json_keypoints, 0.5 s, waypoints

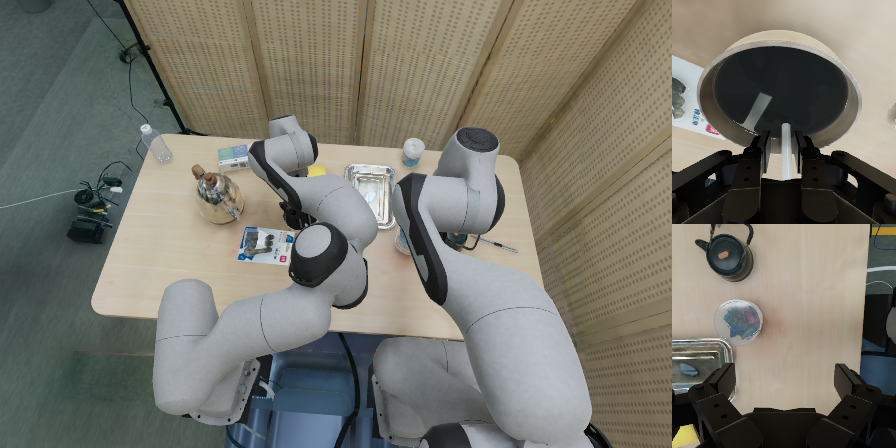R 329 -249 302, 0 -1 -100, -100 0 0, 85. L 438 90 69, -52 -22 -83, 46 -89 -5, 22. Camera -96 -40 1092, 46 3 -89, 10 -99 2
{"right": {"points": [329.6, -247.5, 422.2, 381.5, -249.0, 302.0, 276.5, -248.7, 302.5]}, "left": {"points": [499.8, 116.9, 167.7, 447.2, 71.4, 67.7, 428.0, 108.8, 69.7]}}

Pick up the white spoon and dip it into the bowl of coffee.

{"left": {"points": [498.1, 118.2, 167.8, 445.6, 72.1, 68.1, 426.9, 109.7, 69.4]}}
